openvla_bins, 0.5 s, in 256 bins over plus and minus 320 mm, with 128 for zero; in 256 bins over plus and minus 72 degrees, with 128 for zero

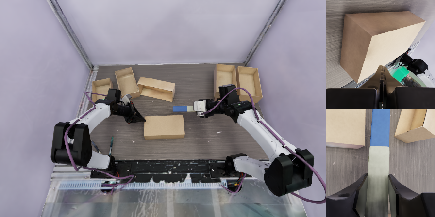R 173 1 793, -75 5 65, -6 -100 1, 31. L -109 59 842, 72 18 67, 60 -65 -47, 0. Camera 856, -3 -49 -87

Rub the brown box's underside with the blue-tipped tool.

127 129 170 89 117 145 0 119 132 126 118 121 116 0
